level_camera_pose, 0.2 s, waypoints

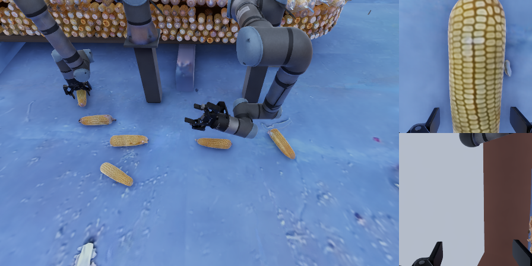R -34 680 627, -90 -44 -5, -44 90 -2, 87. L -736 1025 1076, 0 100 0, 95 0 33, 88. Camera 1047, 1 79 61, 100 -1 0
R491670407410456495456590498087 L316756519500600500595500533088

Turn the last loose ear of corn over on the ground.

R492670407410456496456590498087 L316757519500600500595500532048
